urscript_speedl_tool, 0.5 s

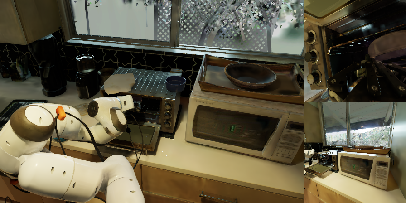R -73 666 977, 49 44 75, -76 -21 62, 4. Camera 862, 0 56 83, 100 0 0

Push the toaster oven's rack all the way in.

speedl(in_tool([0.000, 0.000, 0.000, 0.01, 0.00, -0.01]), a=5)
rq_move(185)
